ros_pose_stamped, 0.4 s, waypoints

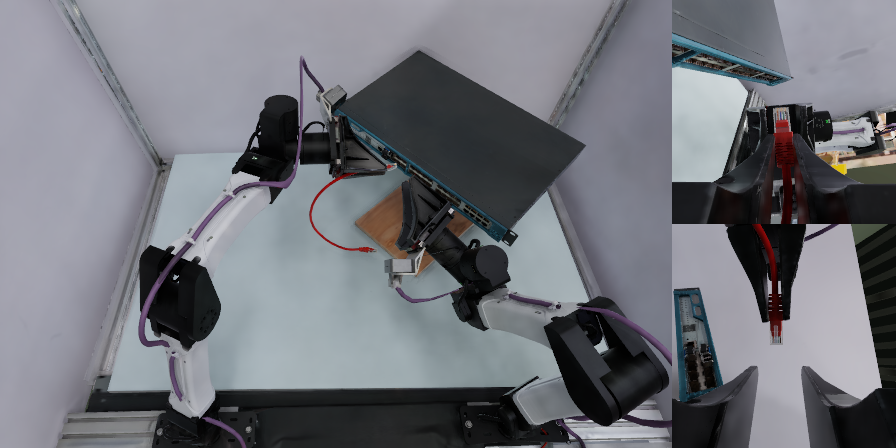R 351 -104 342, 58 70 42, -42 -19 89, 34. L 386 -48 365, 7 -99 -8, -43 -10 90, 13. Camera -124 20 925, 56 2 -83, -2 -100 -3
right_pose: {position: {x: 0.3505, y: -0.1041, z: 0.3421}, orientation: {x: 0.128, y: 0.522, z: 0.760, w: 0.365}}
right_gripper: {position: 0.0336}
left_pose: {position: {x: 0.3864, y: -0.0483, z: 0.3650}, orientation: {x: 0.721, y: -0.138, z: 0.174, w: 0.656}}
left_gripper: {position: 0.0127}

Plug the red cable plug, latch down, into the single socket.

right_pose: {position: {x: 0.3522, y: -0.1070, z: 0.3390}, orientation: {x: 0.140, y: 0.523, z: 0.756, w: 0.367}}
right_gripper: {position: 0.0338}
left_pose: {position: {x: 0.3862, y: -0.0483, z: 0.3646}, orientation: {x: 0.722, y: -0.136, z: 0.171, w: 0.656}}
left_gripper: {position: 0.0000}
